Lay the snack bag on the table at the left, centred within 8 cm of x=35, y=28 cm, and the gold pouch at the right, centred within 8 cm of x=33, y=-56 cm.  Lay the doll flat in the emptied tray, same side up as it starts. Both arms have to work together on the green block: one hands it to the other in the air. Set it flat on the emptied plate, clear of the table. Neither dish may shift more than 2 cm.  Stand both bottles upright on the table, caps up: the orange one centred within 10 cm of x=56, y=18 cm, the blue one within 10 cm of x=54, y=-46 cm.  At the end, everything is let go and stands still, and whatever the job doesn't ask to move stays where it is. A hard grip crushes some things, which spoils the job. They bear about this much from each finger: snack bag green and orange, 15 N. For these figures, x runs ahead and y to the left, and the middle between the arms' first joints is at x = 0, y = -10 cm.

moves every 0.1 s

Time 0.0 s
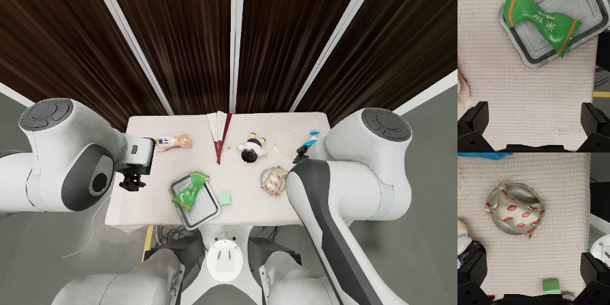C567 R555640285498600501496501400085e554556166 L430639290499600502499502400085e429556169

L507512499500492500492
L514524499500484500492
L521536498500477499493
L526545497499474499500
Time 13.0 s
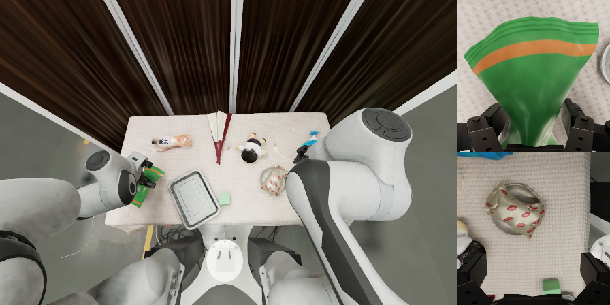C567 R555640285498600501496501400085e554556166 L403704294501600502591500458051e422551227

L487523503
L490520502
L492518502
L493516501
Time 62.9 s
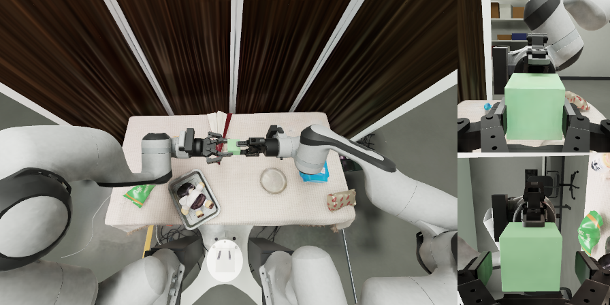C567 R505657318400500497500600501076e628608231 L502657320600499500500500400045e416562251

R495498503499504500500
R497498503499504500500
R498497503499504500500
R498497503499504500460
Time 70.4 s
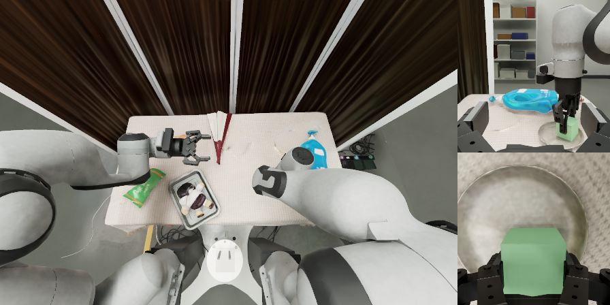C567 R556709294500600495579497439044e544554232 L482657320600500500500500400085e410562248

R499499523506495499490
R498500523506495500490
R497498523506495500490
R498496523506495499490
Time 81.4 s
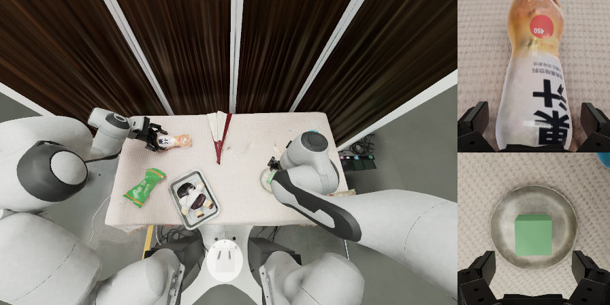C567 R555686299500600500582499442070e571550210 L415710352564577503505499400085e400582265

L499499500500500500460
L499499500500500500460
L499499500500500500460
L500499500500500500460
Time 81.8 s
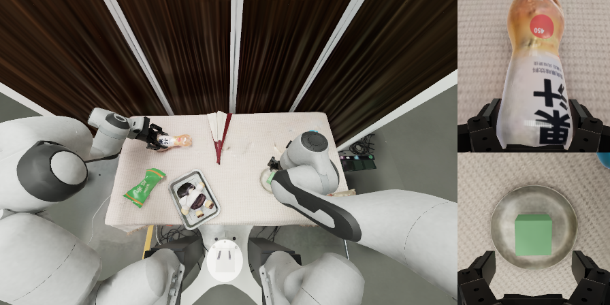C567 R555686299500600500582499442070e571550210 L415710352564577503505499400061e400582265

L500499499500500500460
L500499499500500500460
L501484499500500505460
L501469500500500510490
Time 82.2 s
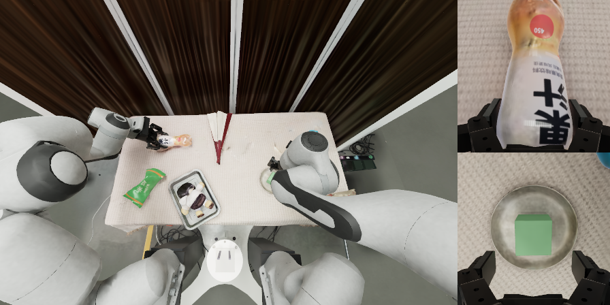C567 R555686299500600500582499442070e571550210 L415710352564577503505500400060e400582265

L503459499500500518490
L505453496498501524490
L505453492496501529490
L504456490496500531490
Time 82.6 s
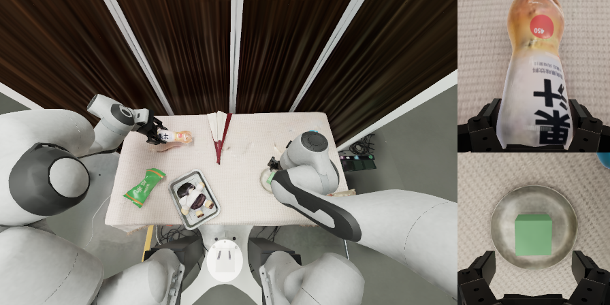C567 R555686299500600500582499442070e571550210 L417700354550587504504502400060e409573261

L502461490497500531490
L500466490497499531490
L498470491498499530490
L496473493498499530490
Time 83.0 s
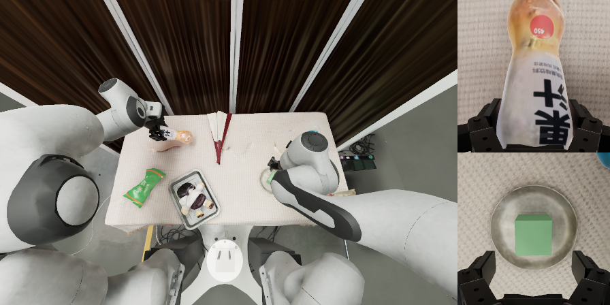C567 R555686299500600500582499442070e571550210 L420689353519598501503500400060e422564254

L496475495499499530490
L496475496499499530490
L497477497500498530490
L496477497499498530490
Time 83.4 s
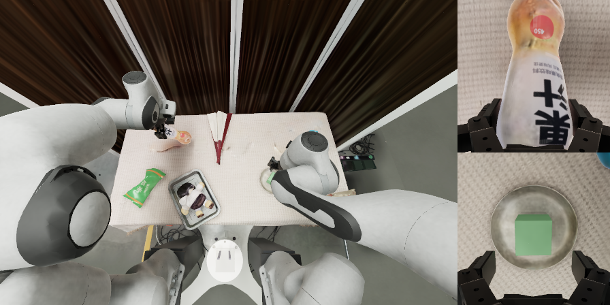C567 R555686299500600500582499442070e571550210 L422684353491600500503500400060e429561251

L495478497499498531490
L494479498499498531490
L493480502500498532490
L493480505500498532490
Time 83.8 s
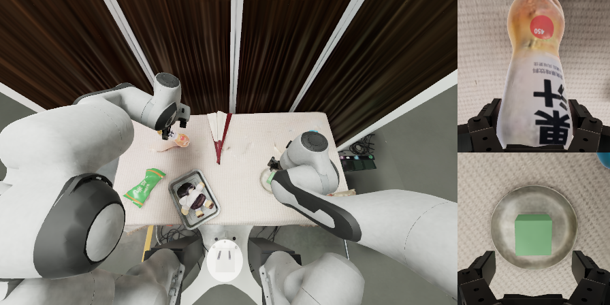C567 R555686299500600500582499442070e571550210 L424681350464593497502498400060e435561250

L492483509501498533490
L492487513501498533490
L492492516502498533490
L493496518502498533490
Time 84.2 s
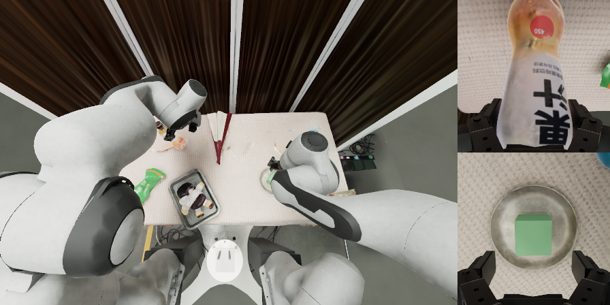C567 R555686299500600500582499442070e571550210 L426678348443582496503497400060e441562251

L492499519503499528490
L491500519503499523490
L489500519504499516490
L487497519504499512490
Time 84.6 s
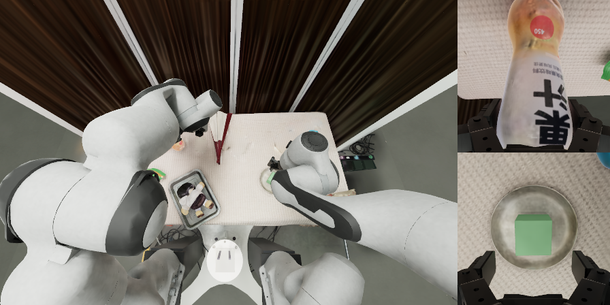C567 R555686299500600500582499442070e571550210 L427683348429570495503495400060e447568257

L486493518505499510490
L486491517505499509490
L487493516505499508490
L489495516505499508490
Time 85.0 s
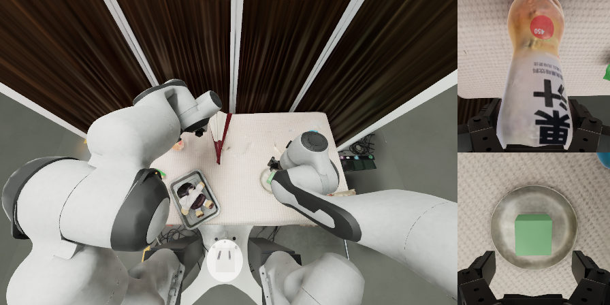C567 R555686299500600500582499442070e571550210 L426684348428569494504496400060e448569258

L489496516505499508490
L490497516504500508490
L490498516504500508490
L490497516504500508490
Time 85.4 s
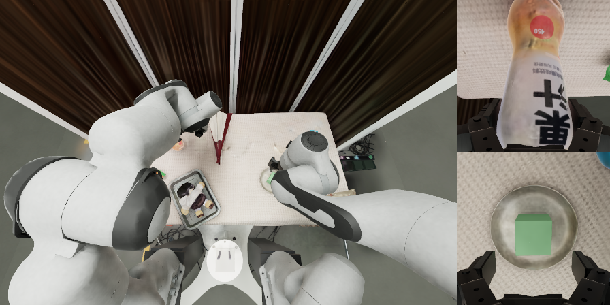C567 R555686299500600500582499442070e571550210 L426684348428569494504496400060e448570258

L490497516504500508490
L490496516504500508490
L490496516504500508490
L490496516504500508490
L490497516504500508490
L491497514504500507490
L494498510503499505490
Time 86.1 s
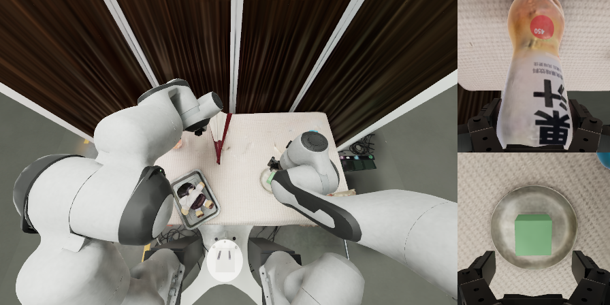C567 R555686299500600500582499442070e571550210 L424684351424565496504499400060e448571260

L497499505
L499499502
hold
L500498499
